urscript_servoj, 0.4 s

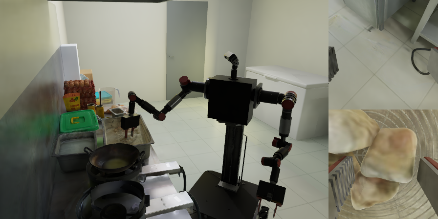R joints 145 -69 -59 -74 -17 121 54, 485 -611 90, 11 -9 -99, -98 17 -12, 49. L joints -80 -89 104 -102 17 45 -21, 554 391 -92, 75 1 -66, 1 -100 0, 70. Torso joints 573. Base. Head -56 41. Camera 1766 475 901, -80 -49 -34, -52 85 0
servoj([2.5303, -1.2014, -1.0244, -1.2967, -0.3020, 2.1168, 0.9428]) # right
rq_move(78) # right
servoj([-1.3891, -1.5480, 1.8152, -1.7718, 0.2973, 0.7778, -0.3734]) # left
rq_move(0) # left
set_torso([0.573])
set_base([0.000, 0.000, 0.0000])
set_head([-0.9847, 0.7147])

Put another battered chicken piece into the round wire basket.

servoj([2.5620, -1.1914, -1.0413, -1.2972, -0.3116, 2.1527, 0.9407]) # right
rq_move(81) # right
set_base([0.000, 0.000, -0.0005])
